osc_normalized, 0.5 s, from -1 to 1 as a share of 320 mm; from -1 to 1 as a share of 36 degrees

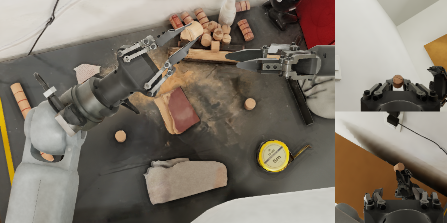R 342 -103 391, 8 99 12, 52 6 -85, 69. L 384 -35 414, 31 -81 49, -80 -50 -32, 22. Camera 111 31 1076, 23 -3 -97, -12 -99 0

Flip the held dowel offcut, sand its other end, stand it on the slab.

[0.022, 0.039, 0.290, 0.297, 0.366, -0.106, -0.57, -0.080, -0.014, 0.260, -0.330, -0.298, -0.077, 0.79]
